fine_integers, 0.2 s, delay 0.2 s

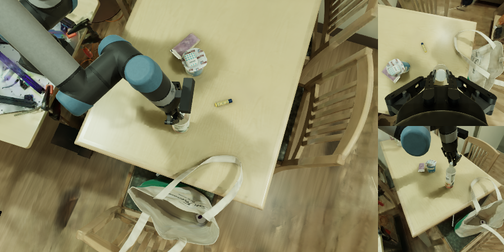R 575 -89 231, 27 5 -96, 17 -98 0, 29. Camera 681 -322 1119, -7 21 -97, 95 31 0
57479,-8867,23125,-30743,-2670,-4269,2856

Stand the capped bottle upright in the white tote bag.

57624,-9018,26063,-30782,-2694,-4383,5
